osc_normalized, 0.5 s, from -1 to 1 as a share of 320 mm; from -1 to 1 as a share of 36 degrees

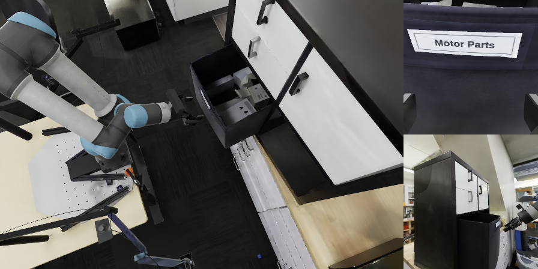R 422 -34 268, 81 9 -57, 11 -99 0, 84. Camera 275 -468 1231, 12 31 -94, 93 -38 -1

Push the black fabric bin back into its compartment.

[0.010, -0.010, 0.004, -0.006, -0.001, -0.003, -0.05]
